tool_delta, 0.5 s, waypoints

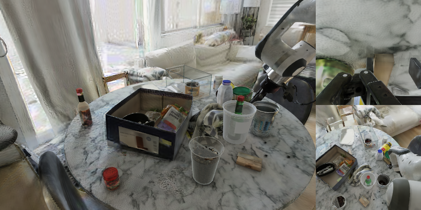R 438 468 871, -39 88 27, -58 -1 -82, 50. Camera 491, -2 46 89, 100 3 0

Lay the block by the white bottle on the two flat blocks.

R498493509501499500499
